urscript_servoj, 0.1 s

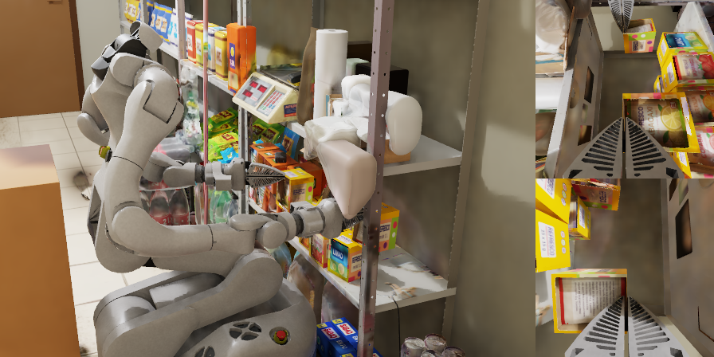R joints -107 -27 10 -120 -63 6 -2, 534 -278 247, 98 20 -7, 7 2 100, 2. L joints 103 54 35 -131 66 29 20, 424 69 244, 91 -42 0, 0 0 -100, 1. Camera -303 -1646 915, 35 87 -34, 93 -37 0
servoj([-1.8729, -0.4651, 0.1831, -2.0961, -1.1038, 0.1090, -0.0331]) # right
rq_move(252) # right
servoj([1.7933, 0.9343, 0.6102, -2.2929, 1.1481, 0.5056, 0.3449]) # left
rq_move(252) # left

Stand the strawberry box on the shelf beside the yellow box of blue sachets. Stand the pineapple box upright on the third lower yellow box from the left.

servoj([-1.8510, -0.4376, 0.1567, -2.0562, -1.1342, 0.0744, -0.0543]) # right
rq_move(255) # right
servoj([1.7802, 0.8805, 0.6734, -2.3075, 1.2377, 0.5310, 0.2945]) # left
rq_move(255) # left
